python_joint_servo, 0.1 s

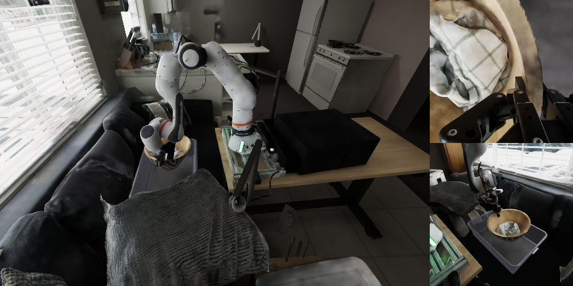R joints -7 40 11 -125 -59 146 64, 477 -5 233, -5 -37 -93, 12 92 -38, 16. Camera 253 974 1078, -8 -80 -59, -99 10 0
arm.servo_j([-0.119, 0.690, 0.184, -2.188, -1.038, 2.541, 1.124])
arm.gripper.move(0.016)

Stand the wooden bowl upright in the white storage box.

arm.servo_j([-0.082, 0.822, 0.142, -2.101, -1.097, 2.574, 1.189])
arm.gripper.move(0.000)
